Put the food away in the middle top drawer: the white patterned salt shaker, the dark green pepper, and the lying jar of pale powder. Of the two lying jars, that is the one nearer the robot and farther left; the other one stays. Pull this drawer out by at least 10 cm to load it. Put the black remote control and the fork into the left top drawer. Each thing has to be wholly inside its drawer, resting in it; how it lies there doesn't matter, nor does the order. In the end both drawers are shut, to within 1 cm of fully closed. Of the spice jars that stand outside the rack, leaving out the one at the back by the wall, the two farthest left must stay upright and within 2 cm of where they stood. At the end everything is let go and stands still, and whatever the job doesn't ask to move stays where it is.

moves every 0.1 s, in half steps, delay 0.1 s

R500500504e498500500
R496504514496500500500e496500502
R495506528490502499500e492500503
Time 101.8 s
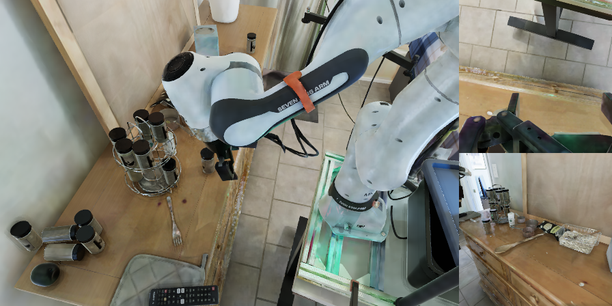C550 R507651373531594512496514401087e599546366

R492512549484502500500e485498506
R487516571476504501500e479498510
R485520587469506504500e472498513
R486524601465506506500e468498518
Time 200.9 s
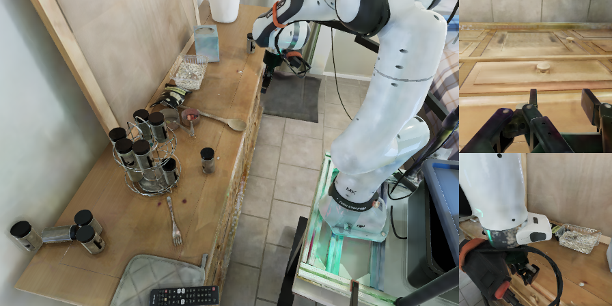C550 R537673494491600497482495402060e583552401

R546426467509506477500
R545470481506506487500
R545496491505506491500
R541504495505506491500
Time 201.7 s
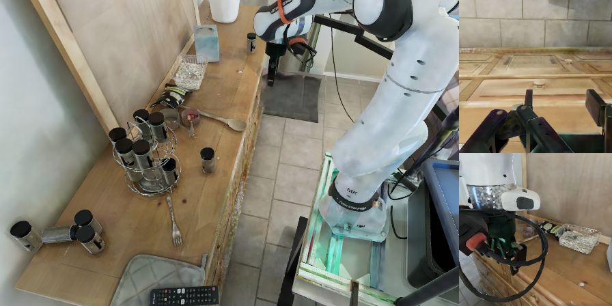C550 R543668491500600498479498402060e586549393

R500492500
hold
hold
R500504504
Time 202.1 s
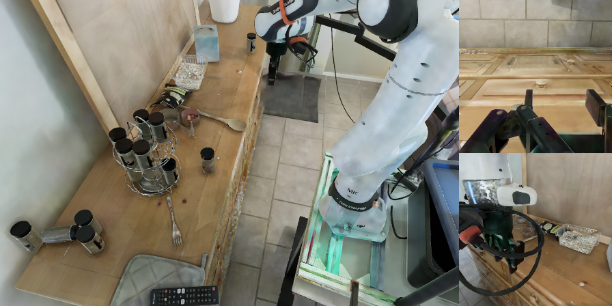C550 R543666490500600500479500402060e586549392

R500504504
R500504504
R500502504
R500502504
R500502504
R500502504
R500502504
R496504500e497502506
R485504492e496502503
R468506478498500498500e494500499
R447508459498500496500e491500493
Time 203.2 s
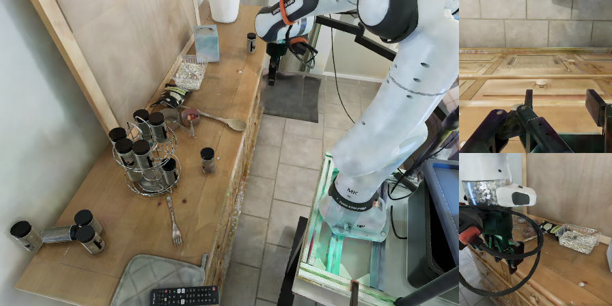C550 R542667490500600500479500402060e586549391

R427510437497500494500e489498489
R412514415497500492500e488498480
R404514394497500490500e489496474
R402514375499500490500e492494469
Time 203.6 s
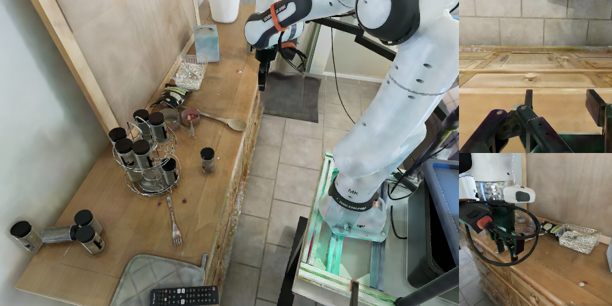C550 R527669478503600500480500402060e583549390

R402512357499500488500e495494461
R406510342502500486500e499492456
R414508326506500485500e506492450
R424508312508498485500e510490447
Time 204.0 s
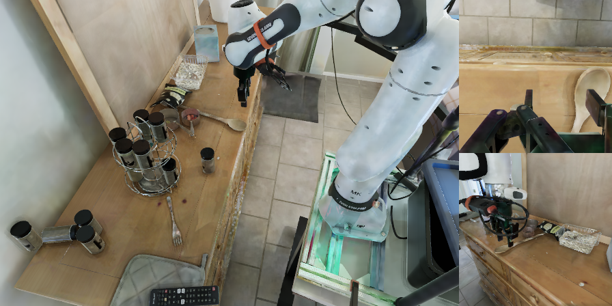C550 R512673459509600500481502402060e581548386

R438506299510498485500e517490444
R455506293512500485500e523490444
R471506289516500486500e529490445
R489506289520500486500e535492448
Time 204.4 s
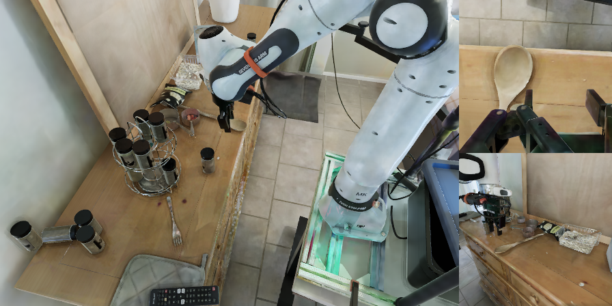C550 R500676428515599506484509402060e581548380

R507506291524498489500e540492450
R524504297525498491500e546492453
R542504306529498495500e551494458
R556502317530498500500e555494462
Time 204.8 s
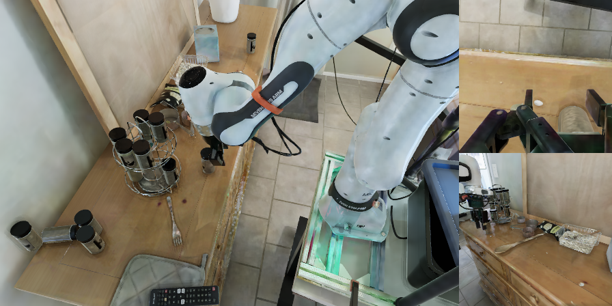C550 R498679396519597518487521403060e583547374

R569502331532498504500e560494467
R579500346531496508500e564496473
R587498363531496512500e565496482
R591498380530496516500e566498488
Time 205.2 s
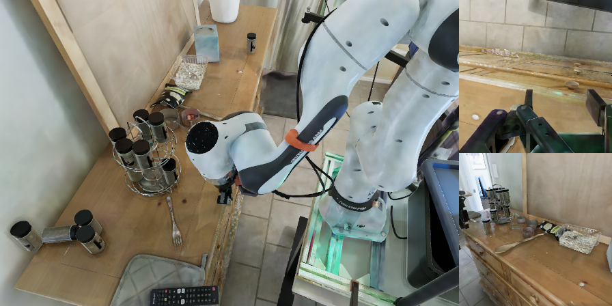C550 R508683365513593534490535407060e588546369

R593496396530496520500e565498494
R593494413529496524500e564500500
R591494426527496525500e564500506
R588492440523494527500e561500511
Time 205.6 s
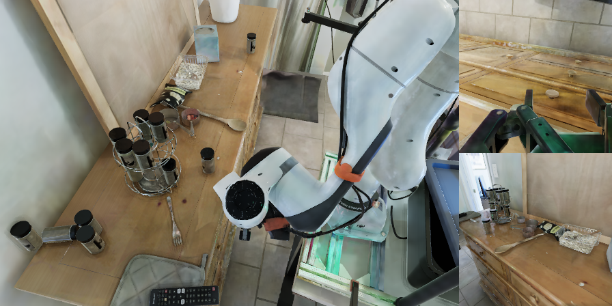C550 R519685350503590544489544411060e593546368

R580490453519494528500e559502515
R573488464517494528500e556502521
R565486476515494530500e554502523
R558486483513494528500e549502524
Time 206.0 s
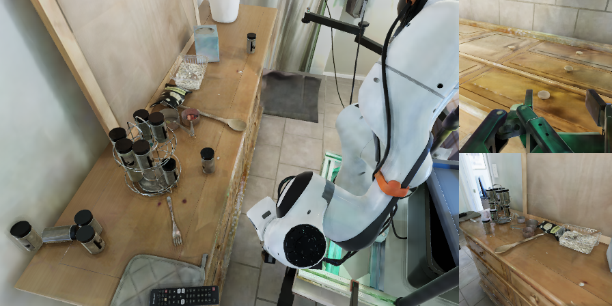C550 R531686340488586550486549414060e599546368

R550486490511496526500e545502524
R541484495509496523500e540502523
R532484500508498521500e536502522
R524484505506498517500e532502522
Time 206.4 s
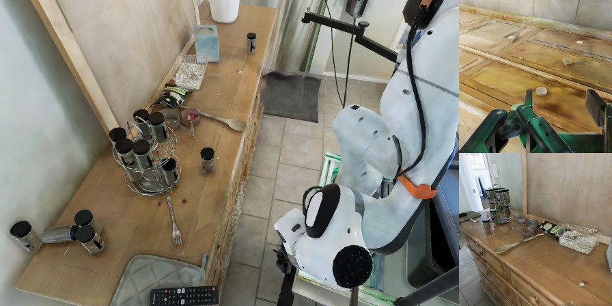C550 R537687337479583552484549414060e601546370

R515482508507500513500e528502519
R507482513505500509500e524502517
R502482514505500507500
R500482514505500507500
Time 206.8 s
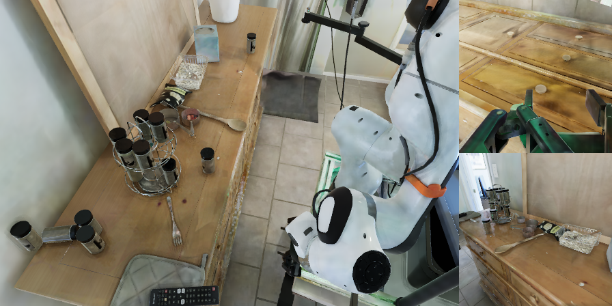C550 R539687336476582551483549414060e603546371

R500482514505502505500
R500482514505502505500
R501484510
R501488506
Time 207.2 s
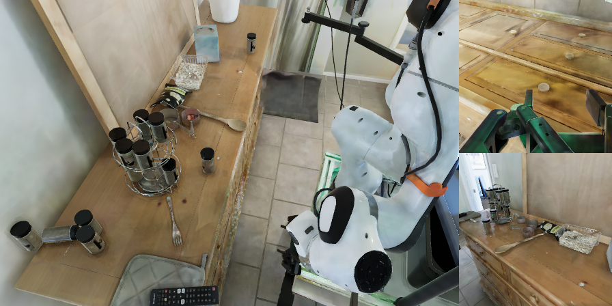C550 R538685337474581553482550415060e604547372

R502494504
hold
hold
R502504498
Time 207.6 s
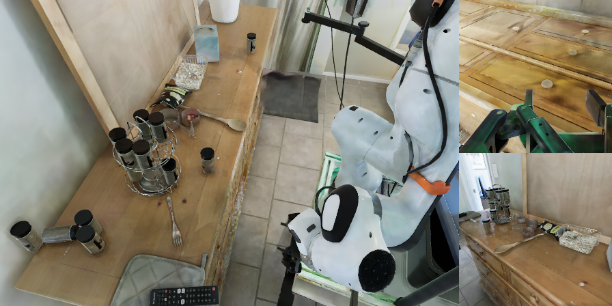C550 R538684338473580554481550416060e604547372

R502504498
R502502498
R502502498
R502502498
R502502498
R502502498
R502502498
R484524512500498502500
R469544526502496504500
R451564538501494508500
R440578545501494508500
R440586545499494508500
